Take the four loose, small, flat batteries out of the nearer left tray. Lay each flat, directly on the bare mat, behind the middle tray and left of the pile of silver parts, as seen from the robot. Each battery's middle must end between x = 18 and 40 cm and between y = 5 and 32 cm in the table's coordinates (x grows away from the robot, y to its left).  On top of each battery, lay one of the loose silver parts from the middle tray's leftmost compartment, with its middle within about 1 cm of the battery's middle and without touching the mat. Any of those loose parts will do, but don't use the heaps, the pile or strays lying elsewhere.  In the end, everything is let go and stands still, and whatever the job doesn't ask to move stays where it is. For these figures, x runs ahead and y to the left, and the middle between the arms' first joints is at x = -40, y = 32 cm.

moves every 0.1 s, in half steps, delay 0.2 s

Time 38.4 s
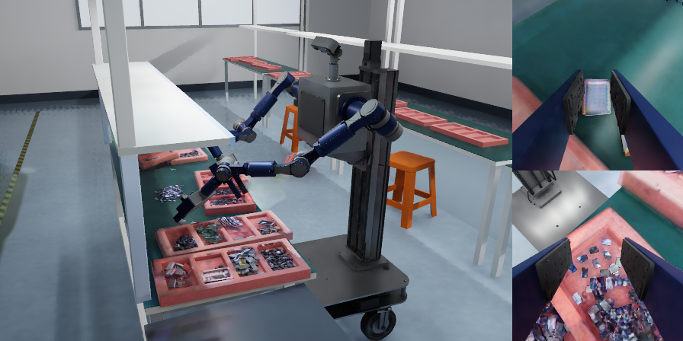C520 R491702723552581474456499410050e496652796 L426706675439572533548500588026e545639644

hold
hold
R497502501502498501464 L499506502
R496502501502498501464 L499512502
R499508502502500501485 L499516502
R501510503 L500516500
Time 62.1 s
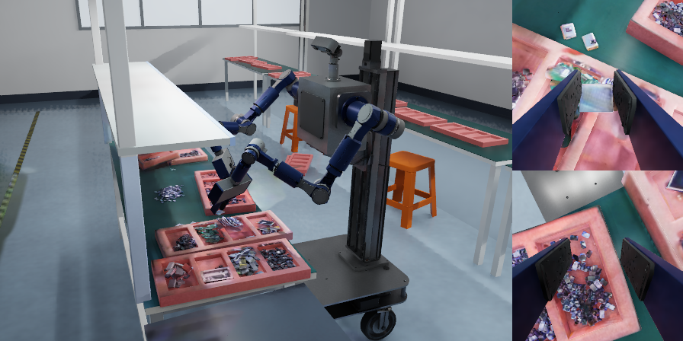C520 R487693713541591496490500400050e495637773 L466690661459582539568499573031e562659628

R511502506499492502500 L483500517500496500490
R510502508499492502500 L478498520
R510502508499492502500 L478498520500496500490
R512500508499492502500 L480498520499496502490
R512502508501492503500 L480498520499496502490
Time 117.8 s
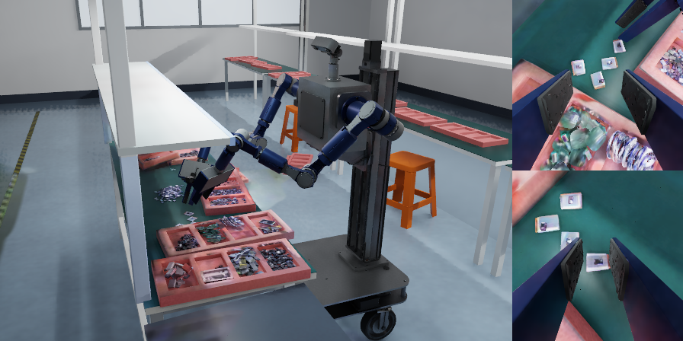C520 R433701701471583452414500551026e509658782 L449684673455582535562500579050e550648637

R506472496
R503482497
R508484494500500500524
R513480494500500500524
R516476491500500500508
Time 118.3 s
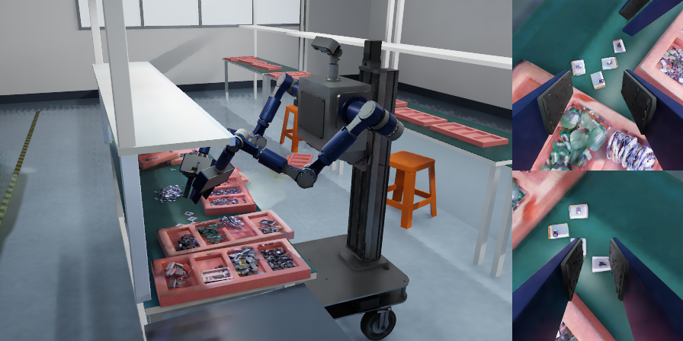C520 R435695700471583452414500551034e508657781 L449684673455582535562500579050e550648637

R515478493
R516480491
R519482490
R519486490
R516488491
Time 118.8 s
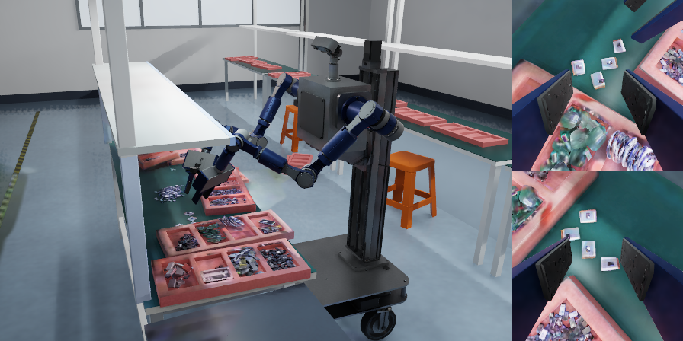C520 R439690698471583452414500551050e509656779 L449684673455582535562500579050e550648637

R515490493
R508494496
hold
hold
hold
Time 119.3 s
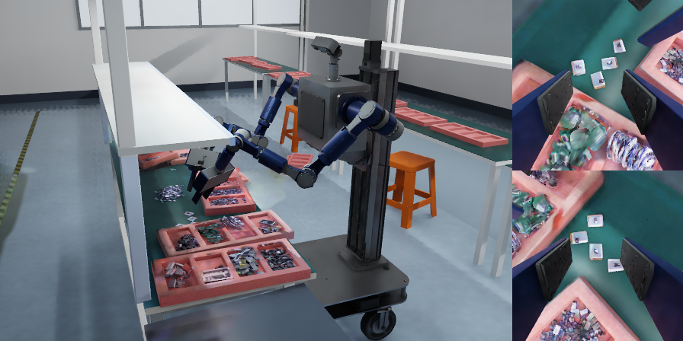C520 R442687696471582451414500551050e510656778 L449684673455582535562500579050e550648637

hold
hold
hold
hold
hold
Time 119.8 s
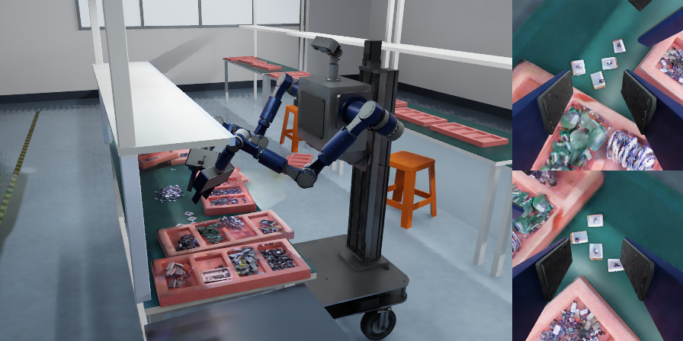C520 R442687696471582451414500551050e510656778 L449684673455582535562500579050e550648637

hold
hold
hold
hold
hold
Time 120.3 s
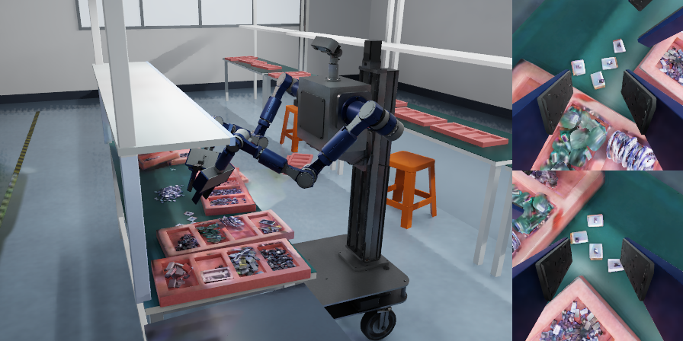C520 R442687696471582451414500551050e510656778 L449684673455582535562500579050e550648637

done
